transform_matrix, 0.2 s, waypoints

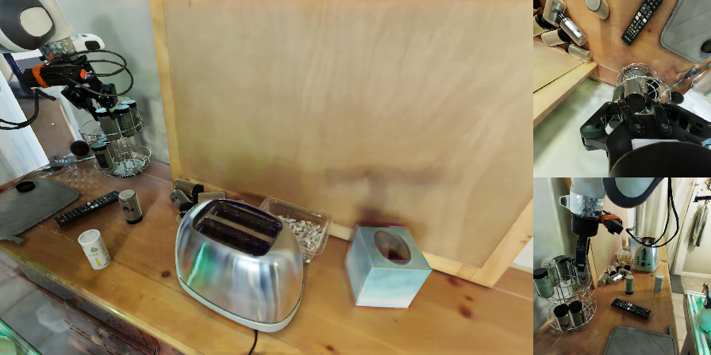R 521 180 226, 26 0 -96, -43 90 -12, 44. Camera 81 -555 536, 74 34 -57, 45 -89 5
matrix: -0.863 -0.430 0.264 0.521 -0.446 0.895 -0.001 0.180 -0.236 -0.118 -0.965 0.226; gripper: 0.044

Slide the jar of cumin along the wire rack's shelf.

matrix: -0.782 -0.548 0.297 0.521 -0.565 0.825 0.034 0.174 -0.264 -0.141 -0.954 0.223; gripper: 0.005
